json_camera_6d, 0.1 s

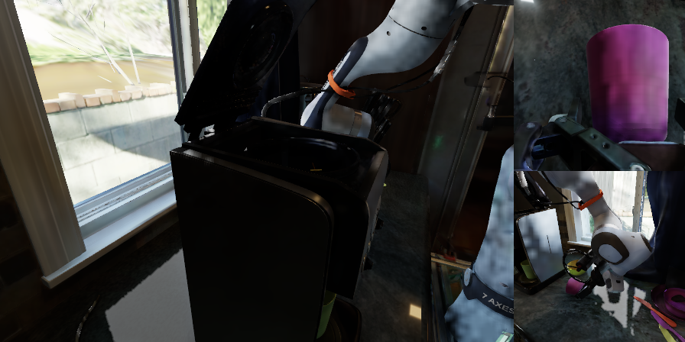R 170 164 692, -22 91 -35, -95 -13 28, 88. Camera 446, 0 -92 -39
{"arm": {"position": [0.170, 0.164, 0.692], "rotation": [-0.211, -0.397, -0.893, -0.951, -0.126, 0.281], "gripper": 0.088}}

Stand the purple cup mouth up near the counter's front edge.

{"arm": {"position": [0.169, 0.163, 0.682], "rotation": [-0.265, -0.178, -0.948, -0.949, -0.123, 0.289], "gripper": 0.088}}
